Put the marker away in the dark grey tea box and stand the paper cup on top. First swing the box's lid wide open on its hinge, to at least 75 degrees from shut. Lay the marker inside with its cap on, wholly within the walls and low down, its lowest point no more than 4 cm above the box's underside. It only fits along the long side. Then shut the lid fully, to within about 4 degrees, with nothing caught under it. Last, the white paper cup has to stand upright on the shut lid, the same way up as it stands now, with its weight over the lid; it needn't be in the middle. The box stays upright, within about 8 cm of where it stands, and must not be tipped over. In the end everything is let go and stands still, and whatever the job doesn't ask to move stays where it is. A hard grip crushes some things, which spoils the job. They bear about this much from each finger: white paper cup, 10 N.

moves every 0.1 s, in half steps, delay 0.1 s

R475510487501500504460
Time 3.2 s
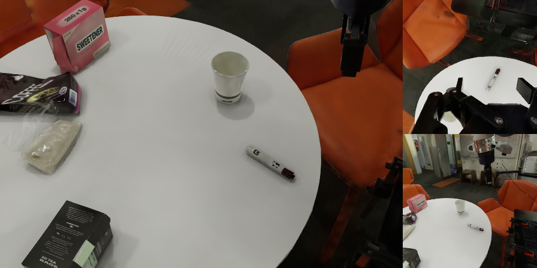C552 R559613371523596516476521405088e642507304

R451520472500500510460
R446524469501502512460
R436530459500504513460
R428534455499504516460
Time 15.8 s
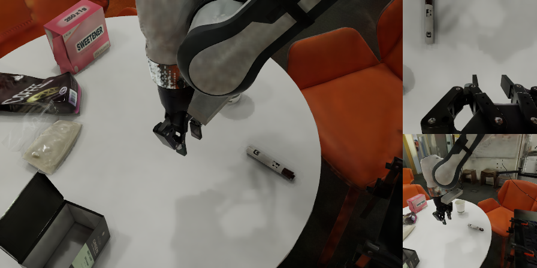C552 R495662364510599492441499420044e584529346

R563500530478502481500
R570504535476502478500
R553504527478502484500
R553506530478502484500
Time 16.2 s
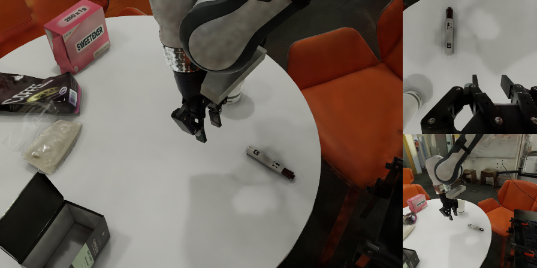C552 R505663372519597487438502421044e586530349

R555506529477502483500
R556504527477502483500
R549502525476504485500
R540500520476504488500
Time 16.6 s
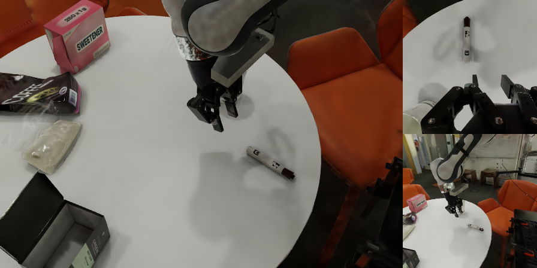C552 R514665380528594481436504423044e586533353

R533498510478502491500
R525496503480500493500
R519496495481500495500
R514494492482500496500
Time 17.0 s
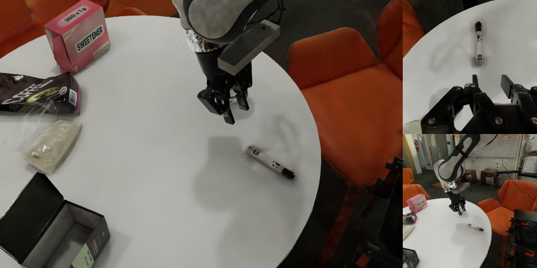C552 R519666385532592477434504425044e586536356

R513492490482500496500
R513492490483500498500
R514490492483500498500
R513490490483500498500
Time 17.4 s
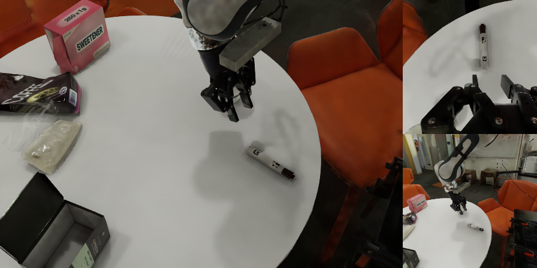C552 R521667387535590475434505425044e585537358

R507490487484498499500
R504490482486498501500
R501490479486498501500
R501488479486498501500
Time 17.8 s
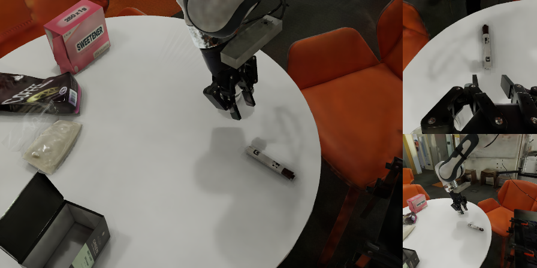C552 R523667389536590474433505426044e585538358

R501488479486498501500
R500488480486498501500
R499490483488498501500
R499494488491500502500
R500498493
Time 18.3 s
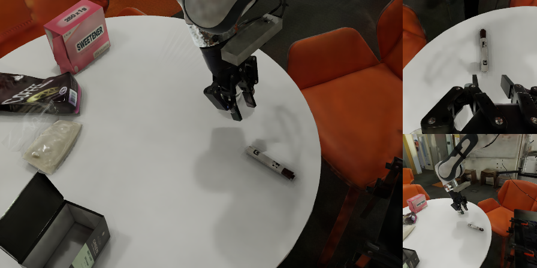C552 R523666387536588470434502425044e585538359

R499500496
hold
hold
hold
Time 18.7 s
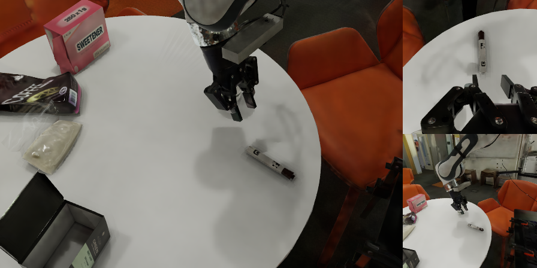C552 R523666386536588468434500425044e586538359

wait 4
R510526490502498499500
R517552479502496499500
R527576469503492500500
R532594466504490502500
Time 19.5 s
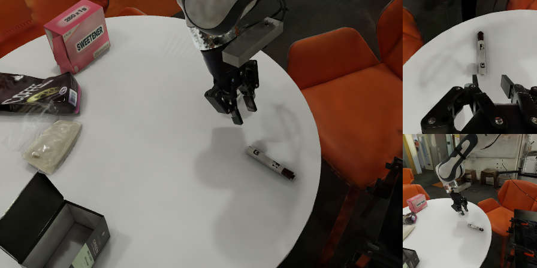C552 R524669384536587467434499425044e585539360

R531586471504490502500
R535582476506490501500
R535578480508492501500
R534568489508492501500
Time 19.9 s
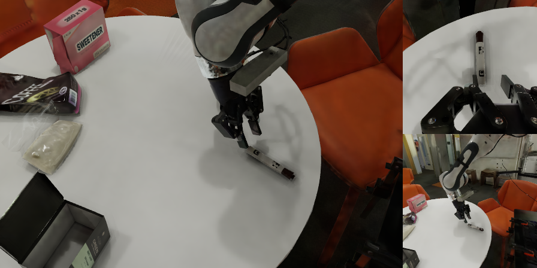C552 R527681379536587466435497424044e584543362

R532560493508494501500
R526546498510494500500
R521534501510494500500
R515522503510494500484
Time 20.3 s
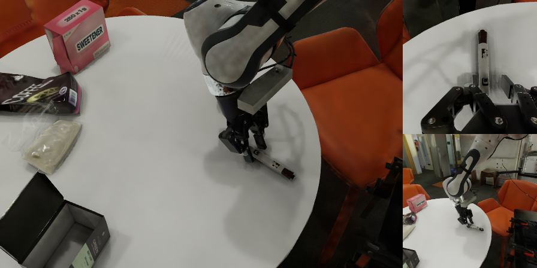C552 R530689376536587466436497424044e583545363

R512512506510494500484
R509508508510494500487
R510506510510494500500
R510506510510494500500
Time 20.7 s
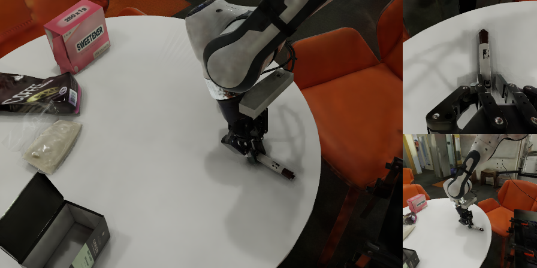C552 R531691375536587466436497423028e583546363

R510506510510494500500
R509504506507496500500
R507500502506498498500
R507500502
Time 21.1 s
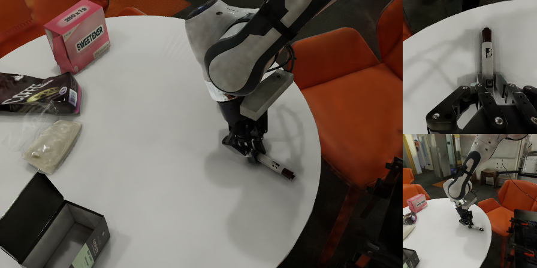C552 R531691376537588469438499422028e582545362

R507500502
R504500502
R503500500500502500472
R502500499500502500472
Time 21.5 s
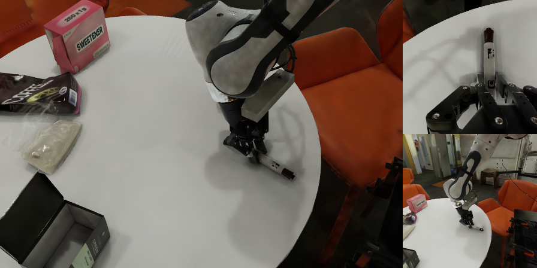C552 R532691377537588471438500421026e582545362

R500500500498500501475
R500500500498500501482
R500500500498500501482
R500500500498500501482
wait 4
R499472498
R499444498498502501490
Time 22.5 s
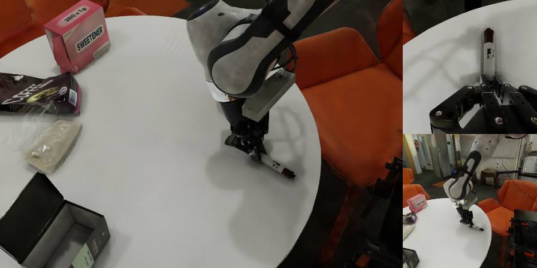C552 R532691377537588471438501422017e582544361

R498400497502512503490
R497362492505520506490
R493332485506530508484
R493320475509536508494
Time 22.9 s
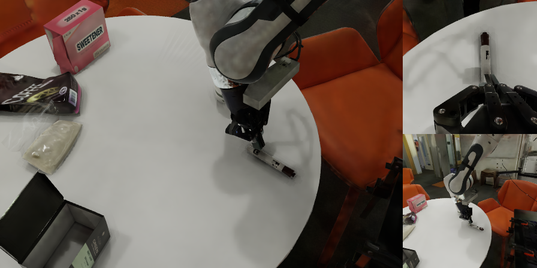C552 R531682379533590472434501425003e586538358

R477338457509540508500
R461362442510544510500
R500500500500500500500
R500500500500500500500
